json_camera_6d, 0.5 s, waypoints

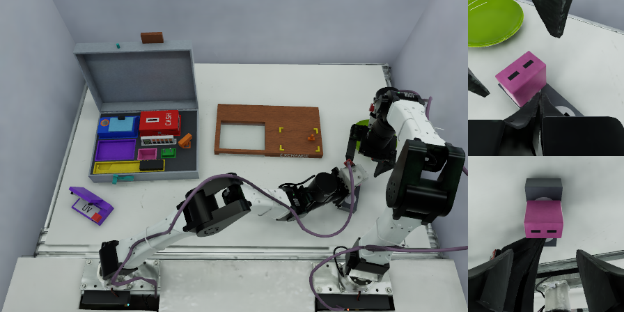R 366 32 972, 0 48 88, 95 27 -15, 73. L 349 85 1005, 87 -28 40, 45 78 -44, 0. Camera 976, 0 -49 -87
{"right": {"position": [0.366, 0.032, 0.972], "rotation": [0.313, -0.831, 0.459, 0.950, 0.274, -0.152], "gripper": 0.073}, "left": {"position": [0.349, 0.085, 1.005], "rotation": [0.188, -0.562, -0.806, 0.449, 0.779, -0.438], "gripper": 0.000}}

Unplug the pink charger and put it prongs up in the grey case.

{"right": {"position": [0.364, 0.051, 0.998], "rotation": [0.305, -0.833, 0.461, 0.952, 0.267, -0.148], "gripper": 0.074}, "left": {"position": [0.347, 0.097, 1.023], "rotation": [0.191, -0.563, -0.804, 0.451, 0.778, -0.438], "gripper": 0.000}}
